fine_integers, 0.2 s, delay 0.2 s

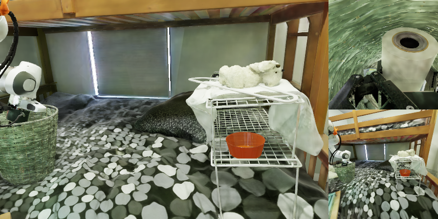R 130 542 155, -40 -7 -91, -16 99 -1, 61. Camera 208 -476 541, 52 80 -30, 83 -55 -5
13026,54174,15512,2138,-27132,610,6086

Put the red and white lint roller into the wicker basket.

13000,54048,15749,2118,-27089,697,7821
